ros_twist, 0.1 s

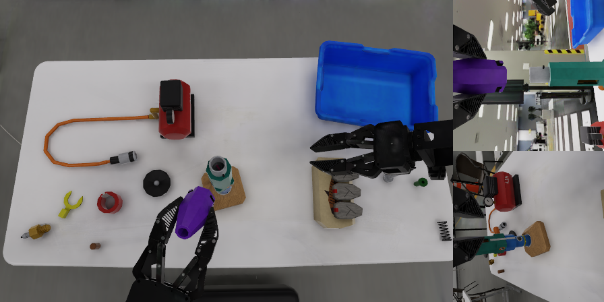R 456 -177 255, 7 77 -64, -99 12 4, 26. L 344 50 375, 94 -32 -9, 32 95 1, 44. Camera 302 -1 849, 27 1 -96, 0 -100 -1

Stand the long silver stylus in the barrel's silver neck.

right_twist: {linear: {x: -0.074, y: -0.248, z: -0.036}, angular: {x: -0.08, y: 0.11, z: -0.95}}
right_gripper: {position: 0.024}
left_twist: {linear: {x: -0.050, y: 0.004, z: -0.013}, angular: {x: -0.08, y: -0.21, z: -0.08}}
left_gripper: {position: 0.033}
